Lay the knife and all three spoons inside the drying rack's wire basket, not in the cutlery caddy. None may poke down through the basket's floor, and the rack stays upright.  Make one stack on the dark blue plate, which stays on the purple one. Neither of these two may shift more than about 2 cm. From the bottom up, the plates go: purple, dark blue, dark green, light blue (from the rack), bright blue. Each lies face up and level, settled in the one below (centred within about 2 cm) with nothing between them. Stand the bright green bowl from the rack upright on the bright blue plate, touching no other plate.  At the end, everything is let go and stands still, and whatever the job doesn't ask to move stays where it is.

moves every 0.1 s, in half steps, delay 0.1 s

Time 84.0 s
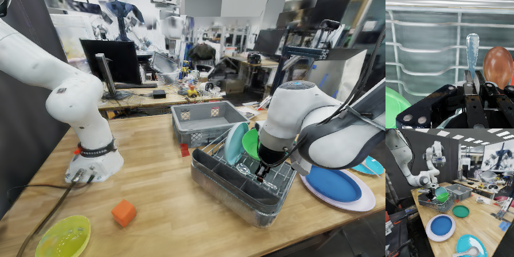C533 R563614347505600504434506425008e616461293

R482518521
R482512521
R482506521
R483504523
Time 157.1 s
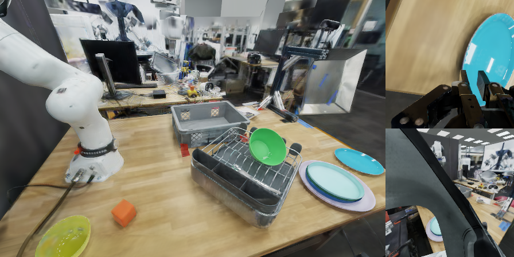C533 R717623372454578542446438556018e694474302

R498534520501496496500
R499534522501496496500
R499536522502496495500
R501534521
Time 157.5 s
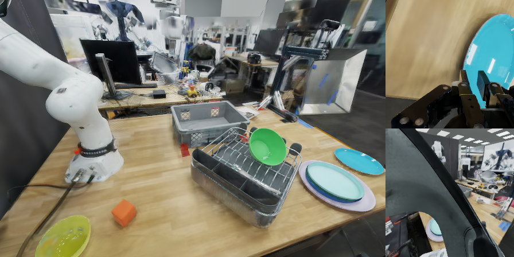C533 R715625374455579542446438557018e694475303

R500534519
R500534519
R498534520
R499536522
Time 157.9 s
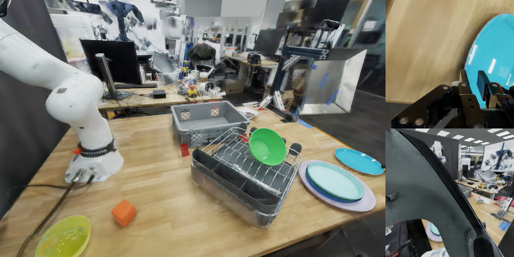C533 R714627374455579542445438556018e695477304

R499536522
R499536522
R498536520
R498536520
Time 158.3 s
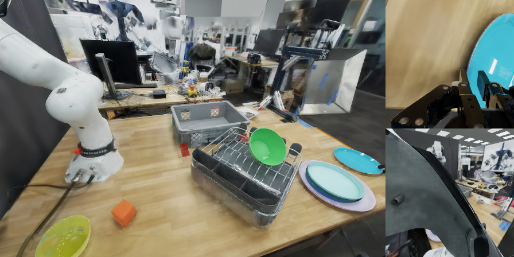C533 R713629376455578542445438556018e695478305

R498534520
R499534522
R498536520
R497538520
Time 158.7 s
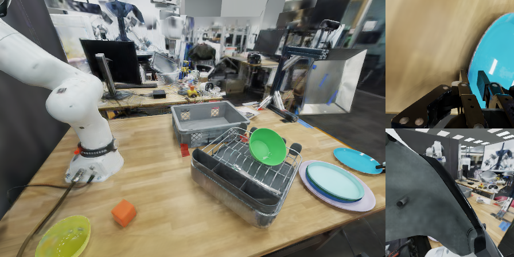C533 R712630377455578543445438556018e695479306

R498540518
R500500500500500500500
R500500500
hold
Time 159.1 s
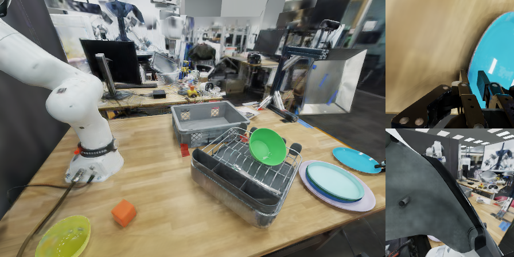C533 R712630378455578543445438556018e695480306

hold
R500500500500500500482
R500500500500500500482
R500500500500500500485
R499500498500500500495
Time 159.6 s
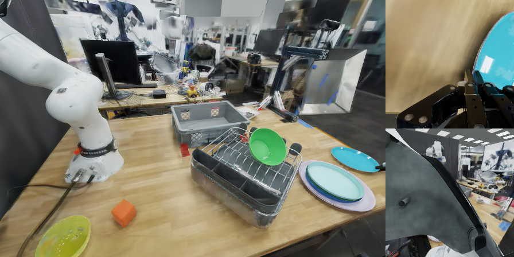C533 R712630378455578543446438556005e695480306

hold
hold
hold
hold
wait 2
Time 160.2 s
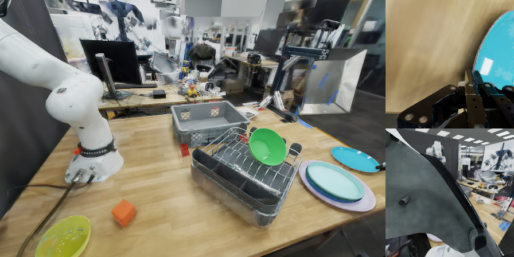C533 R712630378455578543446438556004e695479306

hold
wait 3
R498492501506498504496
R498480501512498511496
R498460501522500520496
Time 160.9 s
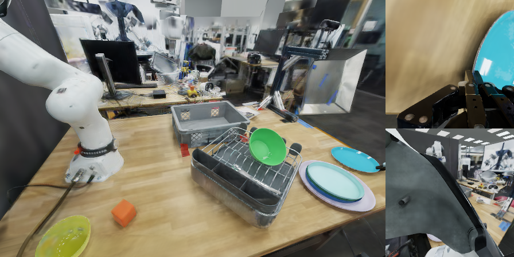C533 R711630378454577544446437556004e695479305

R499440503531500527496
R482416491524488521497
R464398483517474511497
R437402478508466504498
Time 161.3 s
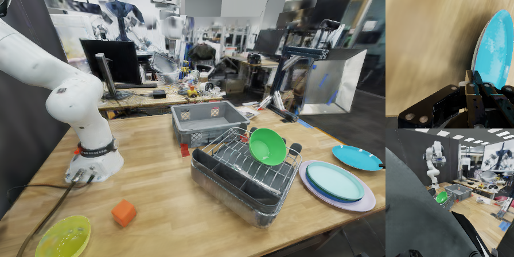C533 R710625377446568549452427548003e698479303

R419412473502462499498
R418430472499466498498
R413452465499464496498
R411468459497462497498
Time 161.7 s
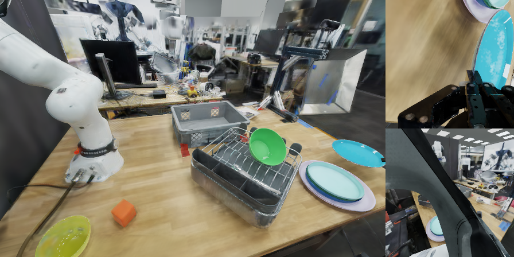C533 R701613373437566542445425537003e694470299

R415478458499464496498
R416484460499464496498
R416486460499464496498
R419488463501464496498
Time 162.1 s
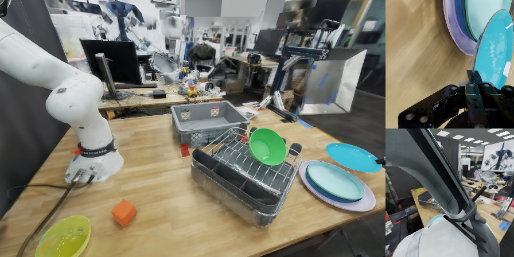C533 R687611367432567527438426527003e688466298

R422490464501466496498
R429492468501468496498
R441494472501472496498
R452496479501476496498
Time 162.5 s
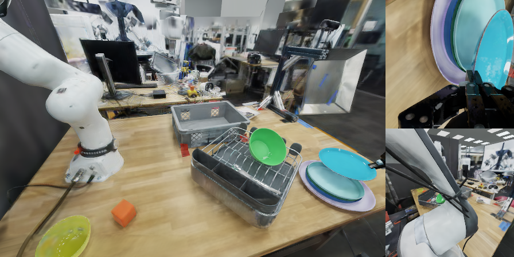C533 R674611361428568515434427517003e684464299

R468496486502482495498
R475498490502484495498
R483500493502486493498
R486502496502488493498
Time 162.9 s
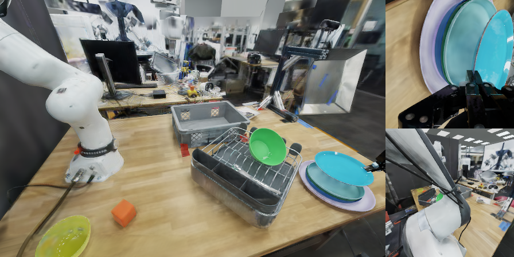C533 R668611358427568509433427511003e682463299

R487502498502490493498
R487502498502490493498
R489502498502490493498
R489502500502490495498
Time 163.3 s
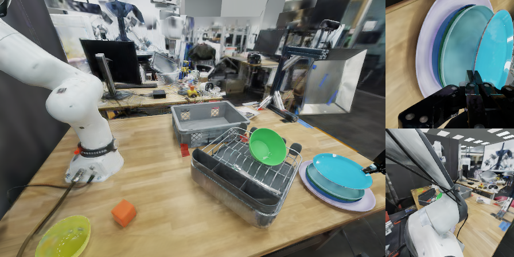C533 R665612356427569506432427508003e681463300

R495500504502492495498
R500498506502494495498
R505498507502496495498
R505498509502496495498
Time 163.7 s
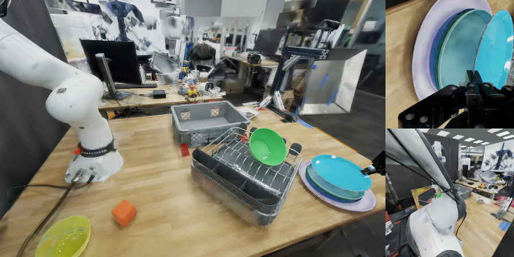C533 R663612355427569504432427507003e681463300

R505498509502496495498
R505498509502496495498
R505496509
R505496507
R504496505
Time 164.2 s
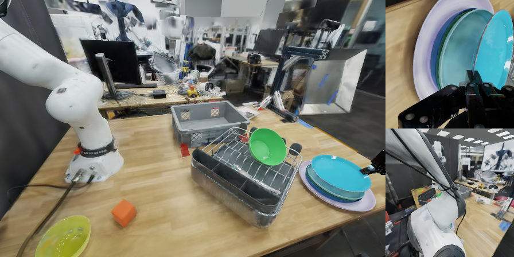C533 R663612356429570503430429504003e680462300

R505498502
hold
hold
hold
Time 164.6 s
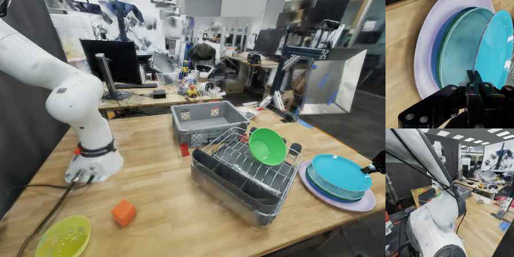C533 R664612356429570504430429504003e681462299

hold
R496502501
hold
hold
hold
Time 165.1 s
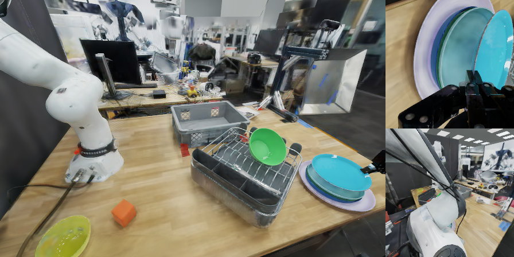C533 R664612356429570504430429504003e681462299

hold
R500514500494500502498
R501522497491500503498
R500526500491500503498
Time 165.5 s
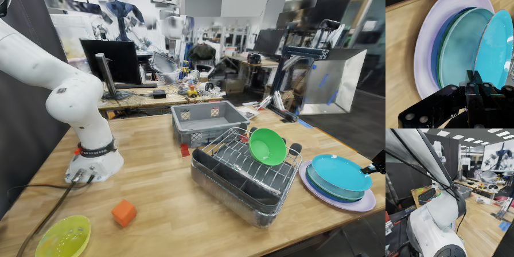C533 R664612356429570503430429505003e681462299

R501528502493500505498
R501528502495500504498
R501526502
R501524502
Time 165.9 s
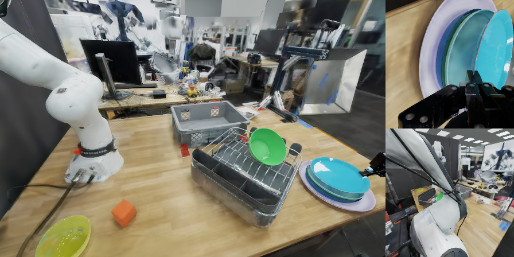C533 R664615355429570501430429508003e682465301

R503524503
R503524503
R503520503
R503514503
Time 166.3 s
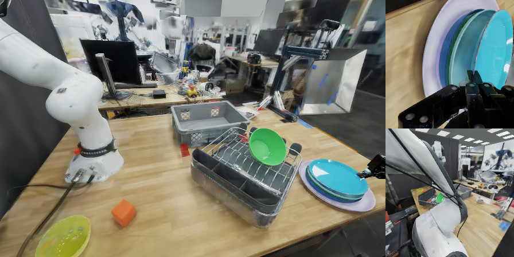C533 R663618355428569500431428509003e683467303

R505510502
R505508502
R505508502
R505508502
R504508501500498500514
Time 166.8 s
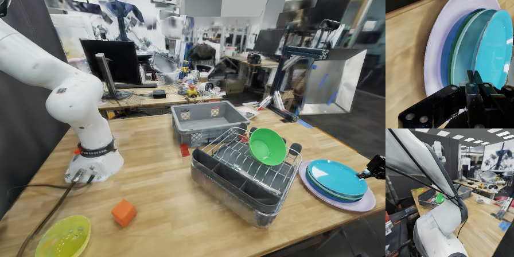C533 R663618356428569500431428509003e684468303

R504506501500498500508
R502504499500498500507
hold
hold
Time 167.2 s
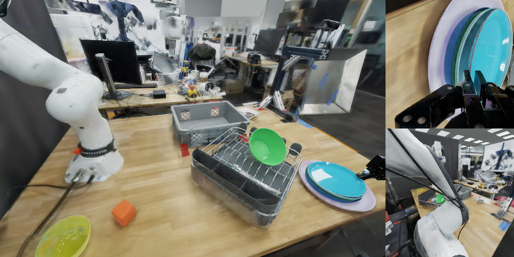C533 R664619356428569500431428509010e684468304

hold
hold
hold
hold
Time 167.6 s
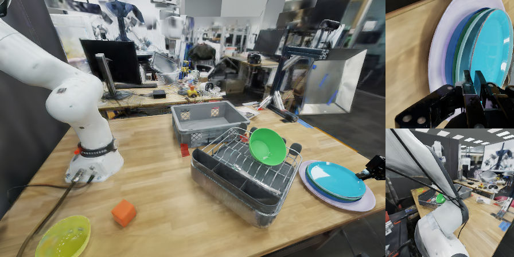C533 R664620356428569500431428509010e684469304

hold
hold
hold
hold
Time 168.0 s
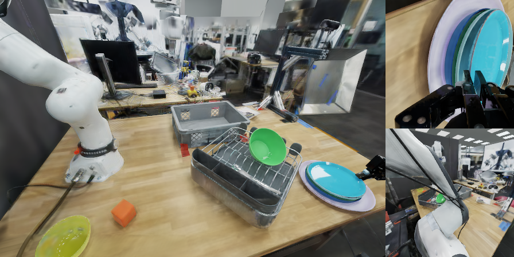C533 R664620356428569500431428509010e684469304

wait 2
R513494500
R525490500
R536472500505494496500
R542454500510488492500
R524426507517478488500
R502404512523470486500
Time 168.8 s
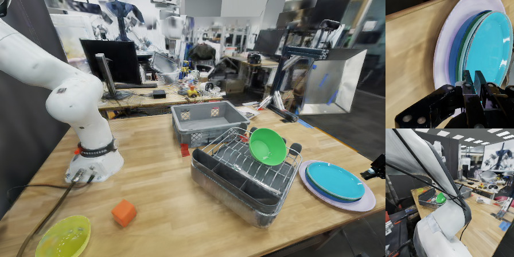C533 R668618356428570499430429505010e684468304

R464396519526466483500
R431398520527464480500
R404406521526462478505
R392416523526462476505
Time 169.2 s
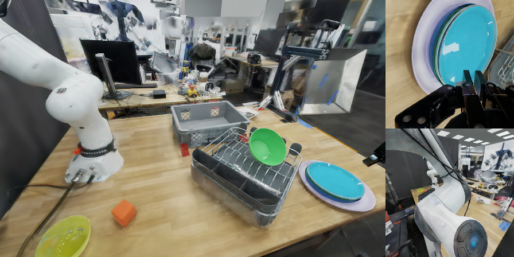C533 R664603361433575496427434483011e676459297

R404436521524468477500
R419450518524472479500
R431464516524472479500
R438470515524472479500
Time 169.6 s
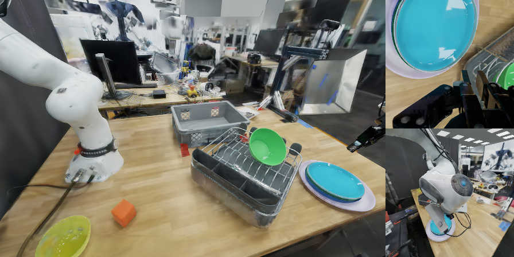C533 R649593366440580493427442464015e666452292

R435472521524470479500
R432472524524470479500
R428472525525472481500
R427472528525472481500
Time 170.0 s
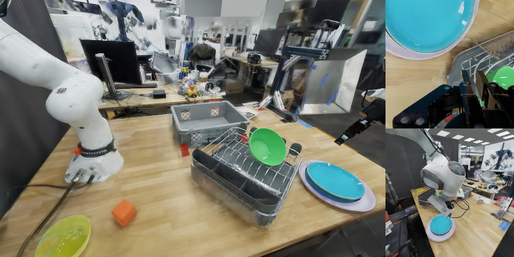C533 R636588371448585493431454445015e659449289

R430474529525474481500
R428474531526474483506
R427474534524474483506
R428472536524474483505
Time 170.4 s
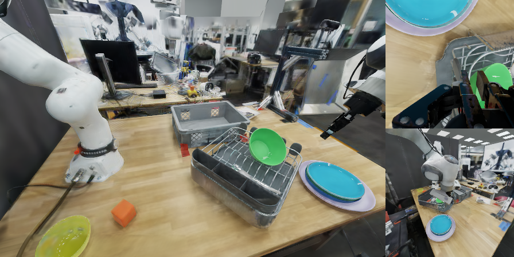C533 R623584375456590495438465430019e654447287

R425472541524476483500
R422470544524476485500
R422470544523478486500
R420470545523478486500
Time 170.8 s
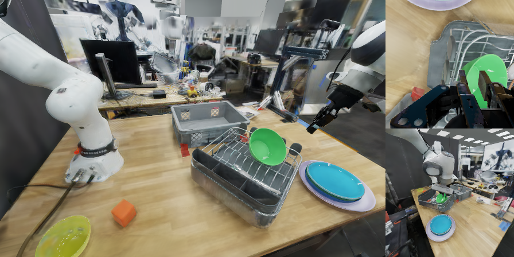C533 R611580379463593498449478417021e650447287

R419472547523480486500
R419474547523480488500
R441484538516488492500
R447492536516490492500
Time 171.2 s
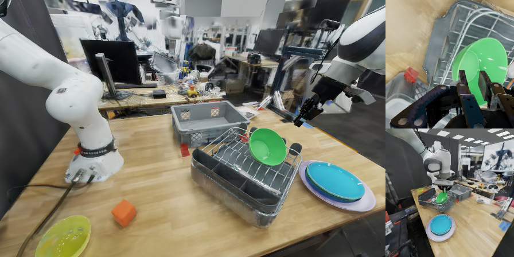C533 R601575383470595502459489410021e647447286

R452498538516490492500
R452500538516488492500
R456500532513492495500
R464508530512494498505
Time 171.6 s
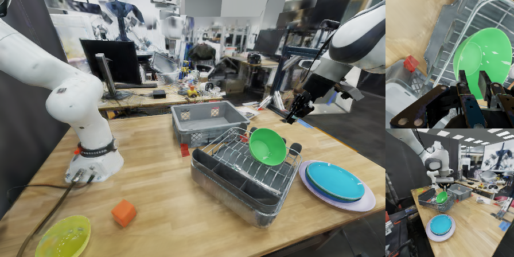C533 R593574386474596506468497405021e645448288

R471512527510496499505
R475516526510498499500
R477518525510498499500
R477516525510498499500
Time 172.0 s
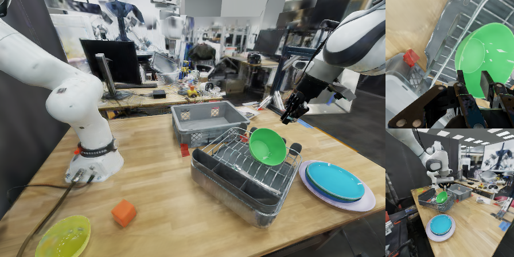C533 R590575388476597507473501404027e644449289

R477516525510498499500
R477514525510498499500
R480510522508502499500
R484506520506504500500
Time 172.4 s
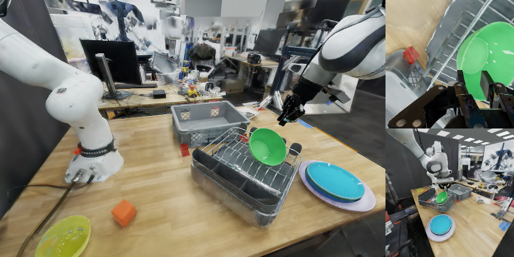C533 R588577389477597509478504403027e643450292

R490502519505506502500
R491500518505506502500
R491500518505506502500
R491500518505506502500
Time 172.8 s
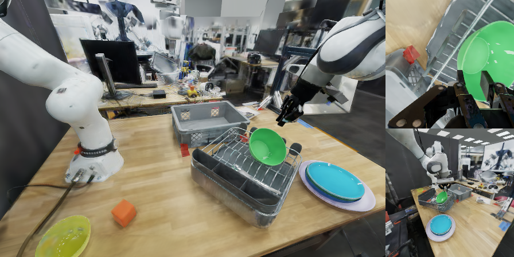C533 R587578389478597510478505403027e642451292

R492502513503504501500
R494502508
R495502504
hold
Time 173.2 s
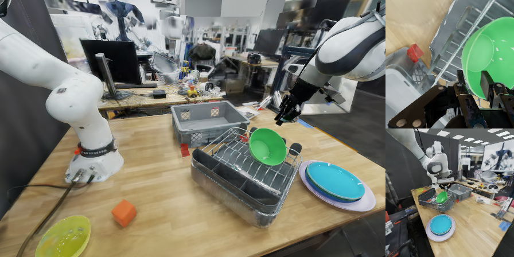C533 R586578391477597512476506403027e642451293

hold
hold
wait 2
R498520505501500502500
R494540508499500504500
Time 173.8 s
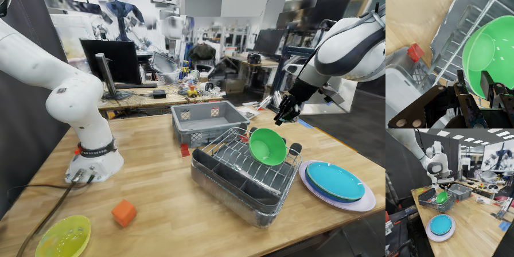C533 R586578391477597512476506403027e642452294

R493542509
R491548510
R489542510
R489536510
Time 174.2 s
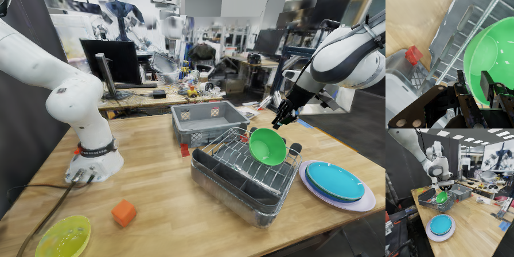C533 R585584392476596512475505403027e642454297

R490526508
R492522507
R494518506
R494518506
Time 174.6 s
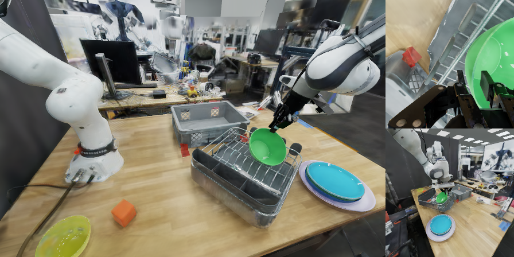C533 R584588393475596511475505403027e642457301

R494518506
R494520506
R496516506
R496510506
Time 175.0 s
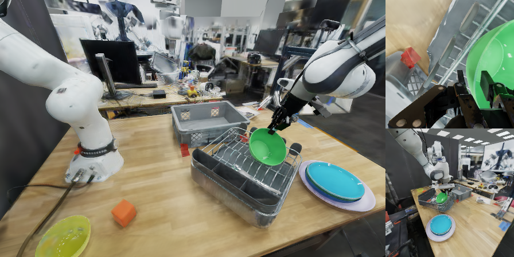C533 R583591393475596511476505403027e641458302

R498506505
hold
hold
hold
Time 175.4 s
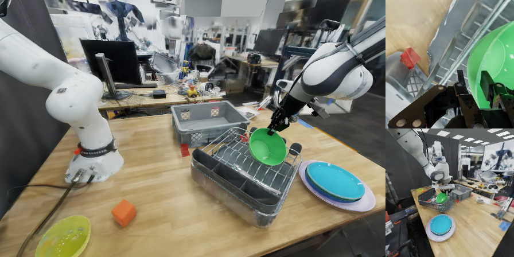C533 R583592394475596511476505403027e641459303

hold
R500500500501500502474
R500500500501500502474
R499500498501498502476
R499500498501498502487
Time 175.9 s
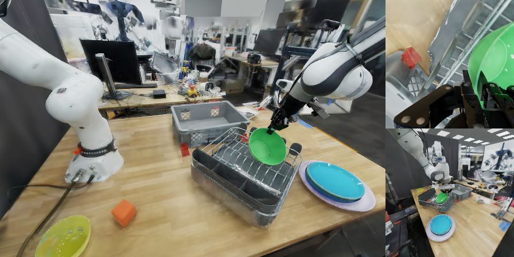C533 R583592394475596512476505403013e641459303

hold
hold
hold
hold
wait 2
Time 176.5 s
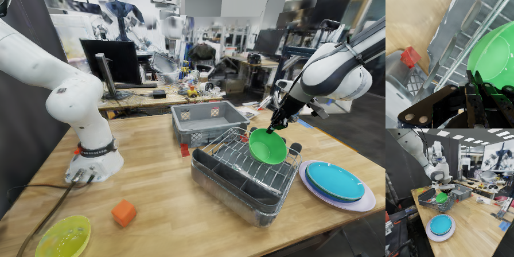C533 R582592394475596512476505403004e641460304

hold
hold
hold
hold
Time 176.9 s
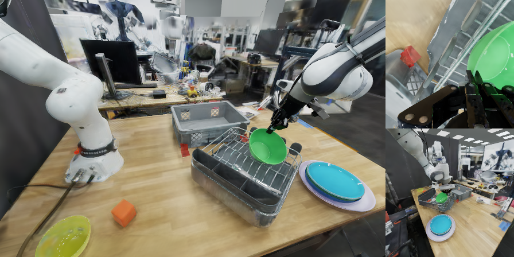C533 R582592394474596512476506403004e641459303

hold
R502478499
R502456499
R504424499497498497497
R503398497492496494497
R511366490485492493497
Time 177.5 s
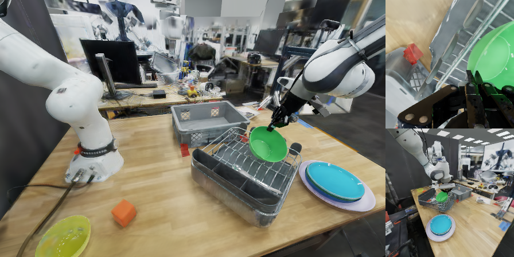C533 R583588395474596512476506403004e642458302

R517346481480488490497
R532340476477486489497
R545342471476486487497
R562384466476486487497
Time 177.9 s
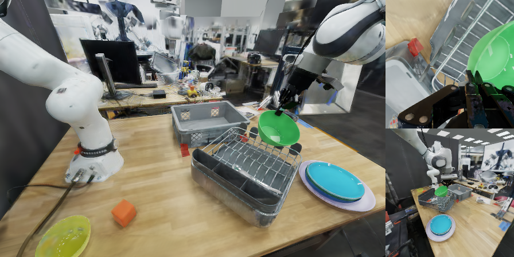C533 R586568394478597503482499402004e643452294

R573422462477488489497
R576458463480488490497
R579496464482490491497
R577522467485492493497
